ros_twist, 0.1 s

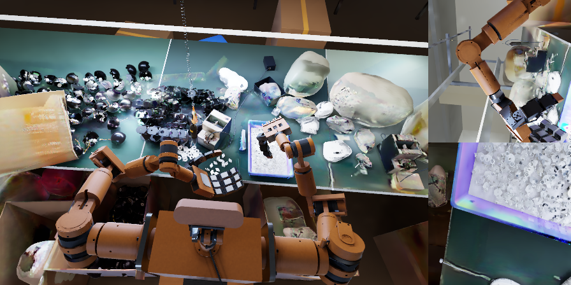R 547 -308 163, -57 -35 -74, -67 72 17, 114, tips -130 -32 146, -226 -161 107, -204 -194 104, -175 -220 94. L 387 -43 304, 48 -66 57, -49 -74 -45, 111, tips -133 43 140, -206 169 111, -179 198 110, -149 222 100. Camera -100 -12 1269, 52 2 -86, 8 -100 2

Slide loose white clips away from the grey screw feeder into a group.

right_twist: {linear: {x: 0.000, y: 0.000, z: 0.000}, angular: {x: 0.00, y: 0.00, z: 0.00}}
right_gripper: {position: 0.114}
right_thumb: {thumb_x: 0.000, thumb_y: 0.000, thumb_z: 0.000}
right_index: {index_x: 0.000, index_y: 0.000, index_z: 0.000}
right_middle: {middle_x: 0.000, middle_y: 0.000, middle_z: 0.000}
right_ring: {ring_x: 0.000, ring_y: 0.000, ring_z: 0.000}
left_twist: {linear: {x: 0.021, y: -0.039, z: 0.019}, angular: {x: -0.04, y: -0.33, z: -0.17}}
left_gripper: {position: 0.111}
left_thumb: {thumb_x: 0.000, thumb_y: 0.000, thumb_z: 0.000}
left_index: {index_x: 0.000, index_y: 0.000, index_z: 0.000}
left_middle: {middle_x: 0.000, middle_y: 0.000, middle_z: 0.000}
left_ring: {ring_x: 0.000, ring_y: 0.000, ring_z: 0.000}
